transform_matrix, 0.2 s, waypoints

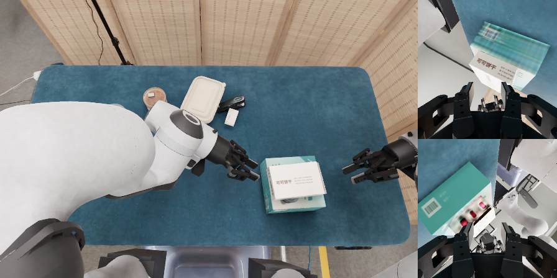R 347 -401 160, -40 83 -39, -72 -3 69, 40. L 334 -107 166, -26 -85 -47, 86 2 -50, 40. Camera 148 10 847, 37 2 -93, 8 -100 1
right matrix: -0.563 -0.721 -0.404 0.347 -0.558 -0.028 0.829 -0.401 -0.609 0.692 -0.387 0.160; gripper: 0.040
left matrix: -0.434 0.864 -0.256 0.334 0.534 0.017 -0.845 -0.107 -0.726 -0.503 -0.469 0.166; gripper: 0.040

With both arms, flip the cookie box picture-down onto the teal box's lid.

right matrix: -0.568 -0.721 -0.396 0.343 -0.555 -0.019 0.831 -0.405 -0.607 0.692 -0.390 0.168
left matrix: -0.434 0.864 -0.255 0.335 0.538 0.022 -0.843 -0.103 -0.722 -0.503 -0.474 0.170
